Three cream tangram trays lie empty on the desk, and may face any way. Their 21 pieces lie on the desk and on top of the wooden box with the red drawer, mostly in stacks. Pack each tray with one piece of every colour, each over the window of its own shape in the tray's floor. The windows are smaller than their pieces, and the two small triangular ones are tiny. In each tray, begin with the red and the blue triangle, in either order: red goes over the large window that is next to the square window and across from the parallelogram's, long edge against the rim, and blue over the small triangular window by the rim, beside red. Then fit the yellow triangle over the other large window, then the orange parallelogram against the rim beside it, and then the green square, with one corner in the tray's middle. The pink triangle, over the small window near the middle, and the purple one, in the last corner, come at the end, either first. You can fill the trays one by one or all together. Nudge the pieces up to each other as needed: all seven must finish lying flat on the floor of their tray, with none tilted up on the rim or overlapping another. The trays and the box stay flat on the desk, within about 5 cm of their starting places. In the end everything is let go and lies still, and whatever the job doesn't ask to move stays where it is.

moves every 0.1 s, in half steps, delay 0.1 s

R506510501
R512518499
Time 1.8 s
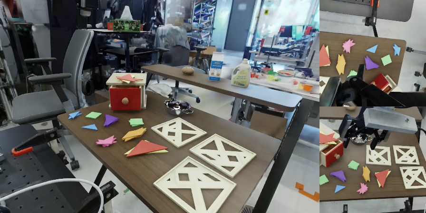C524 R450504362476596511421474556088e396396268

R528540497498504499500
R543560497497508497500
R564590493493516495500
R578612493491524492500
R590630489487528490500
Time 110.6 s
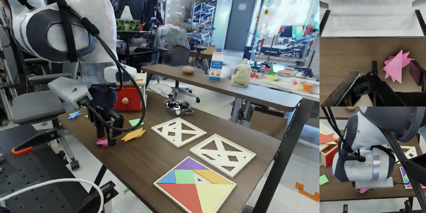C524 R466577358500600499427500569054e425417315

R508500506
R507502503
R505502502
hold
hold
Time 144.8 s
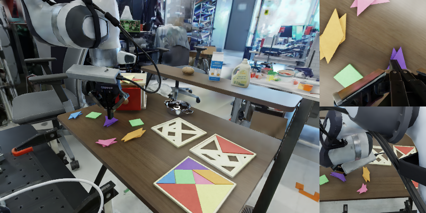C524 R466573385500600500403500525000e427422320

R651480449500526500500
R655484450500526500500
R657492451498526499500
R658496454497526501500
R659500456497526501500
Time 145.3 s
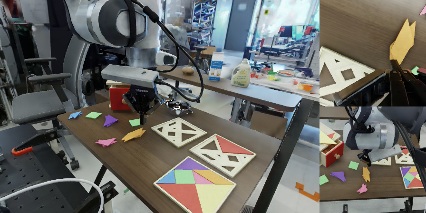C524 R494571372500600500409500541000e436423314

R660502459499524502500
R663502458500524500500
R665502459500524500500
R665502457498526499500
R667502458498526499500
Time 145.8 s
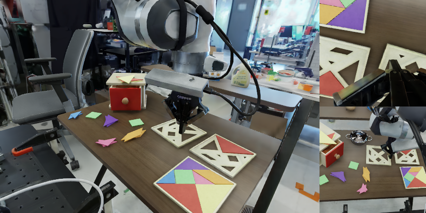C524 R522570361499600500417499556000e447430311

R668502460498526499500
R657504466498524499500
R646506470498526499500
R623510480498522499500
R604514487498520499500
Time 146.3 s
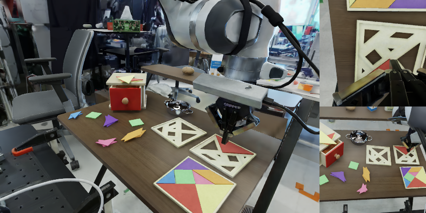C524 R548571351499600500427499568000e457442308

R575516498498516499500
R554518506498514499500
R535516509496510498500
R524514510496508498500
R519510511496506498500
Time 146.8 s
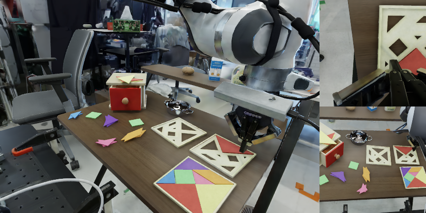C524 R558575348498600501432498573000e463451307

R516506507496506498500
R515498506497506497500
R515494506
R515490506
R515490506
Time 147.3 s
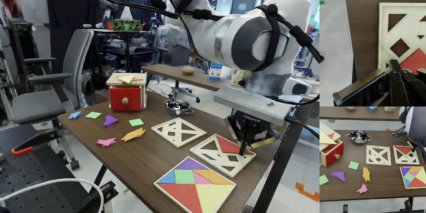C524 R558577349498600501432498573000e463454308

R515490506
R513492506
R507496503
hold
hold
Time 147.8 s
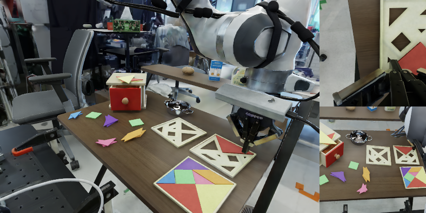C524 R560576349500600500434500575000e463454308

hold
hold
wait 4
R497488501
R495478502
R469470510501494503540
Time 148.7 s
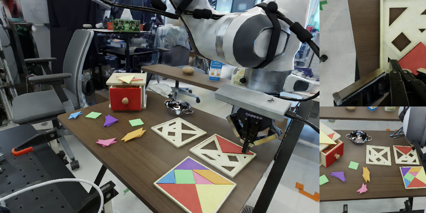C524 R561576349500600499434501575000e463454309

R444464519501492503540
R402466534501484503540
R364472541499478502540
R338478547500474500532
R322482546501470498523
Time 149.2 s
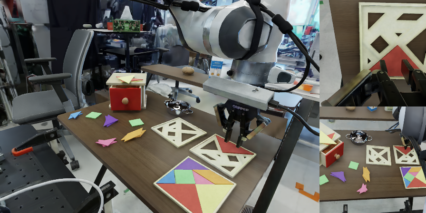C524 R551573356498600499430500571035e459449311

R315482543501468498513
R313480538502468496500
R315480534502468496500
R317478533502468496500
R317478533502468496500
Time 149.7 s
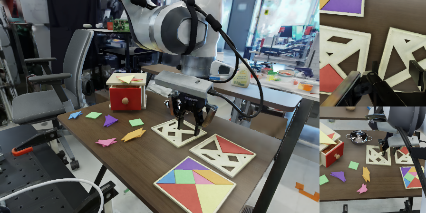C524 R522574369498600499419499559052e447436316

R321478535502470496500
R323478536502470495500
R324478536502472495500
R324480536502472495500
R327480535502472495500
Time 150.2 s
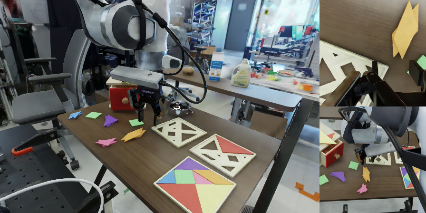C524 R491573380497600498410499544052e435427320

R329480536504472495500
R331480537504472495500
R333480538504472495500
R333482538504470495500
R334482539504470495500
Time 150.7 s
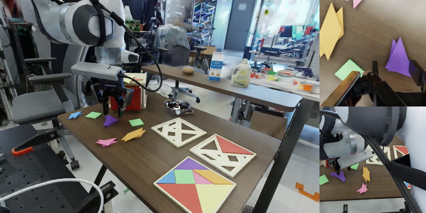C524 R461573391498600498404499529052e424423323

R339482538504472495500
R357486533506472496500
R372488527506472496500
R401498516505474498500
R423506510505478498500
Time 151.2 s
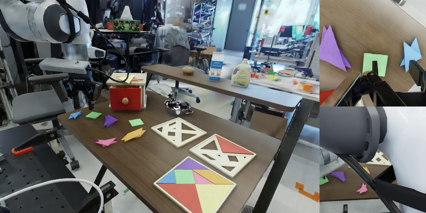C524 R434573401499600497401499513052e414422327

R452512501505482498500
R471516496505486498500
R484512493505490498500
R487508494505492498500
R489502495505492498500
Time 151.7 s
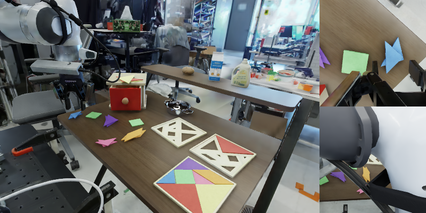C524 R427575402499600497400499507052e411423328

R488498497505492498500
R488498497505492498500
R488498497505492498500
R489498495505494498500
R491498492
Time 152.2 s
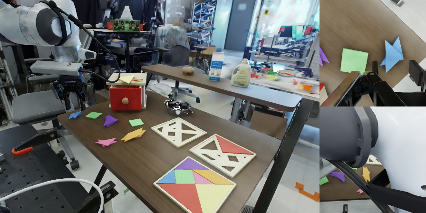C524 R427575403500600499400500505052e411423328

R495496491
R499494493
R500492496
R501490498
R501492498
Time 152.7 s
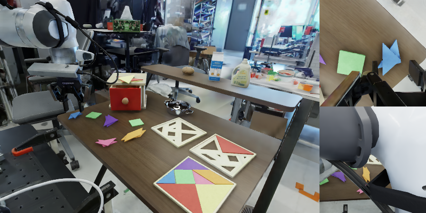C524 R426576402500600500400500503052e411423328

R501494498
hold
hold
hold
hold
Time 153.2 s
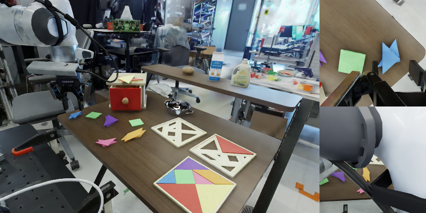C524 R426575401500600500400500504052e411422327

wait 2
R501508498
R499514497497498501500
R500516496
R500522496500496500500
R500526496500494500500
R498526499
R500526504
R501522507
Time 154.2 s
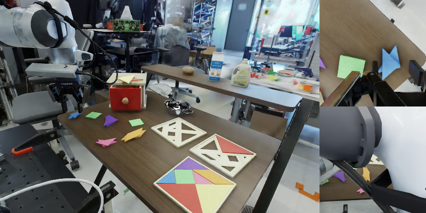C524 R426576399500600499400500503052e411423328

R500518509
R502516510
R502514510
R502514510
R502514510
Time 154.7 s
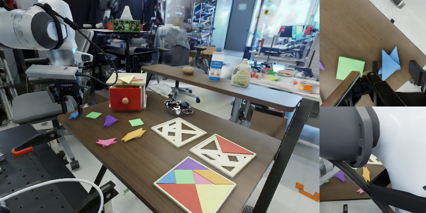C524 R426577399500600499400500502052e411423328

R501510507
R501506507
R503502508
R501498507
R501498507
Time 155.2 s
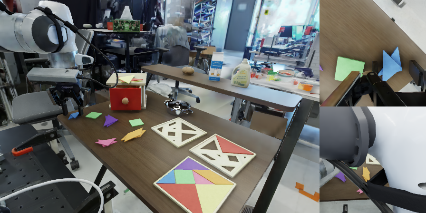C524 R426579400500600500400500501052e412425329

hold
hold
hold
R500500496
R499500497
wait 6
R499500497497502501460
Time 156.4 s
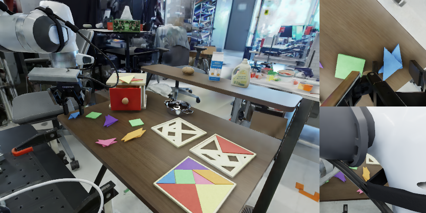C524 R426579401500600500400500501052e412425329

R499500497497502501460
R500498500500502500460
R499498502500500500460
R498500499500500500469
R499502497500500500472
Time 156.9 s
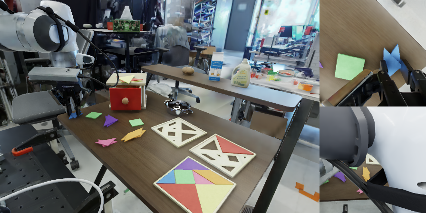C524 R426579401500600499400500501028e412425329

R499500497500500500472
R499500497500500500472
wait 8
R501490498
R501478498
R519462491500504500490
R538446484500508500490
R578444467500514500490
R610448452500520500490
R638462438500522500490
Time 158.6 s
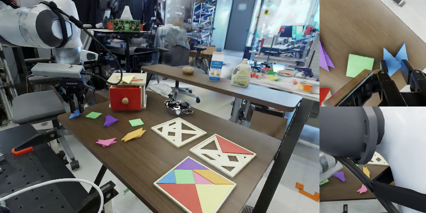C524 R432575399499600499400500506028e414423327

R652474432500524500490
R652482432501524498490
R650484433501524498490
R646484437500524500490
R647484444500522500490
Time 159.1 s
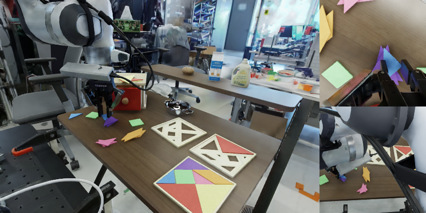C524 R460573387499600499403500523028e424421320

R651482449500522500490
R654484452501524498490
R657490455501524498490
R659498456500524500490
R661502457500524500490
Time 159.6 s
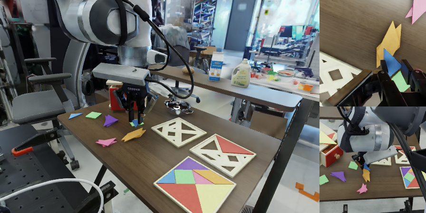C524 R488570374500600500408500539028e433422315

R663506458500524500490
R665506459500522500490
R666508459498522499490
R669508458498524499490
R671508459498524499490
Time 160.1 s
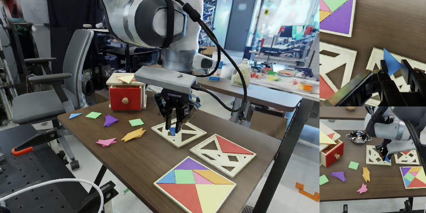C524 R516570363499600500416499554028e444428312

R671508459500524500490
R673508458501522498490
R663510462501522498490
R650512467499524497490
R626518477498520499490
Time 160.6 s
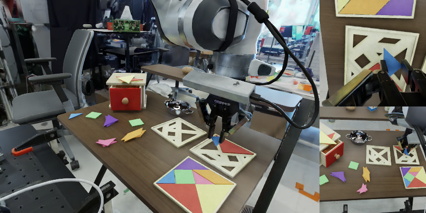C524 R543570352499600500426499567028e455438309

R609522487498518499490
R580524496499516497490
R560526502497512497490
R539524506497508497490
R527522508497506497490
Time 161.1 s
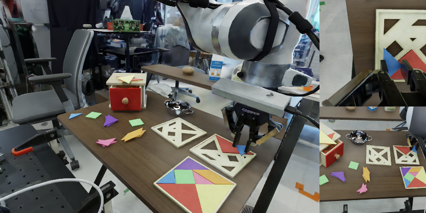C524 R557573348498600501432498573028e461449308

R524516506497506497490
R522512505
R523506503
R521502503
R521500503
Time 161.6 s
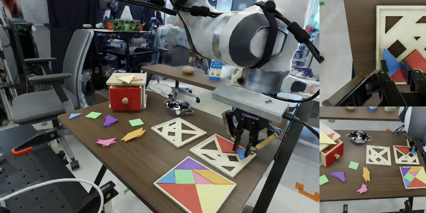C524 R557576349498600501432498574028e462452308

R519500502
R517500501
R511502500
R504502500
hold
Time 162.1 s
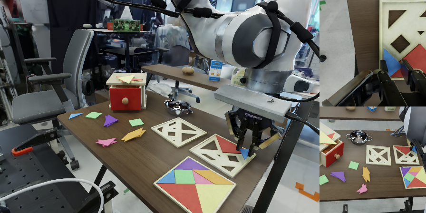C524 R560576349500600500434499575028e463454308

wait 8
R498504495
R497508492
R497508492
R497510492
R496512494
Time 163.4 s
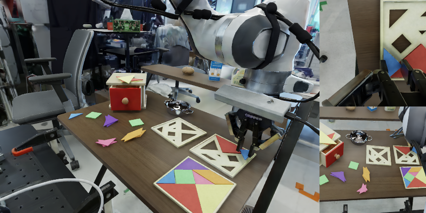C524 R560577349500600499434500575028e463455309

R496510494
R498508495
R498506495
R500506496
R500506496
R499506497
R499504497
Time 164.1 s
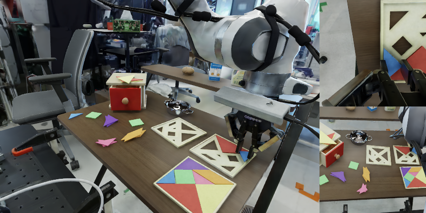C524 R560578348499600499434500575028e463455309

hold
hold
hold
hold
hold
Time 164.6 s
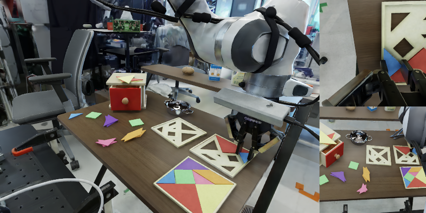C524 R560578348499600499434500575028e463455309

hold
hold
hold
hold
hold
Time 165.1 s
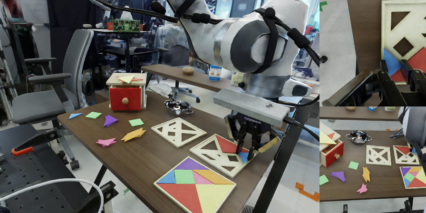C524 R560578348500600499434501575028e463455309

hold
hold
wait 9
R500500500500502500514
R500500500500502500507
R500500500500502500507
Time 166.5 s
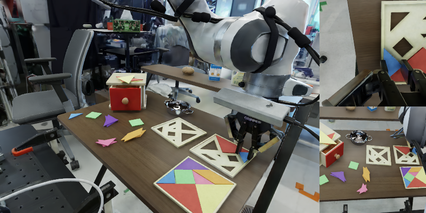C524 R560578348500600500434500575031e463455309

hold
hold
hold
hold
hold
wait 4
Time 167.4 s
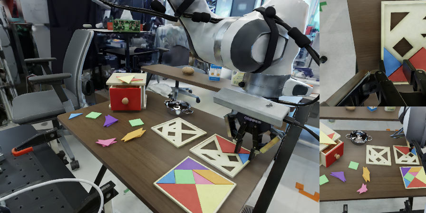C524 R560578348500600500434500575035e463455309

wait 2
R500490500
R500478500
R484460512500512500536
R467446525499526502536
R434440552499548502533
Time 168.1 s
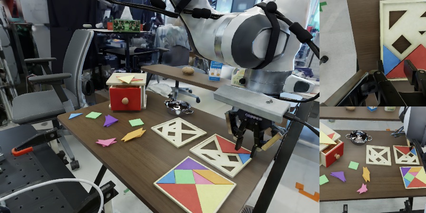C524 R560575349500600500437500578042e462452309

R405438572499566502524
R381440587498578504515
R371442594497584501505
R369444593497588501500
R371446590498590499500
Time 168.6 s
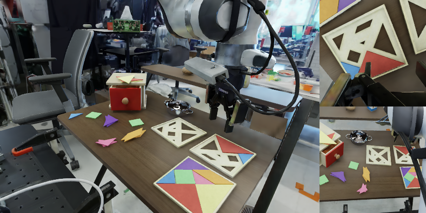C524 R543565365499600500476499597071e451441316

R374448587498590499500
R379448587498590499500
R380448589501590498500
R380448589500590500500
R379448591500590500500
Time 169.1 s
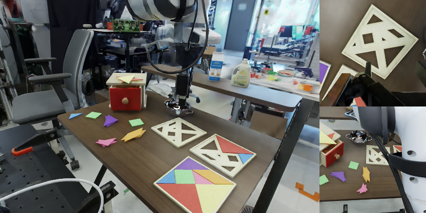C524 R519555385500600500532500595070e435432324

R379446591499590502500
R377448592499590502500
R376450594498590504500
R375460596498590504500
R376468598498590504500
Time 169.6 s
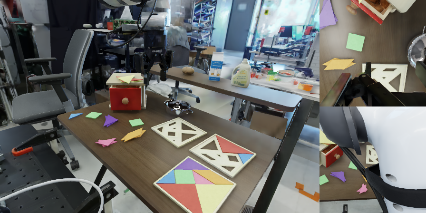C524 R496547404501600501579499561070e420427329

R384480595497590503500
R393486595497588503500
R413496588497578501500
R432506581497568501500
R458518565496548498500
